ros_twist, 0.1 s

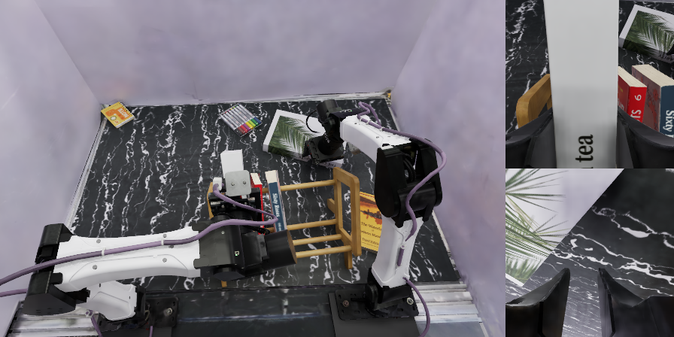R 423 -186 60, 27 6 -96, -94 -20 -27, 26. L 190 36 264, 98 6 -18, 6 -100 3, 41. Camera -119 4 830, 56 -1 -83, -4 -100 -2

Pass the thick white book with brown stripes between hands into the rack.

right_twist: {linear: {x: 0.000, y: 0.000, z: 0.000}, angular: {x: 0.00, y: 0.00, z: 0.00}}
right_gripper: {position: 0.024}
left_twist: {linear: {x: -0.001, y: -0.002, z: 0.009}, angular: {x: -0.04, y: 0.00, z: 0.03}}
left_gripper: {position: 0.031}
